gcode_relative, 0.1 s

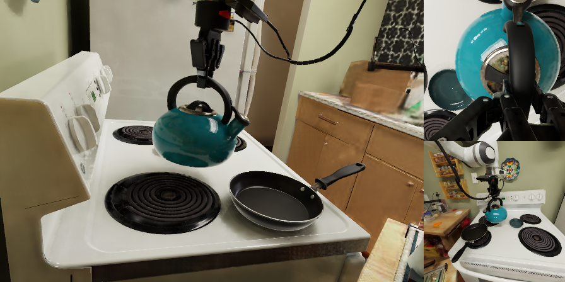R 542 316 283, -2 2 -100, -31 95 3, 25. Camera 111 807 370, 58 -74 -33, -75 -65 13

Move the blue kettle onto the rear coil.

G91 G1 X-3.1 Y8.5 Z-0.1 A-0.1 B0.0 C0.1 S0.1
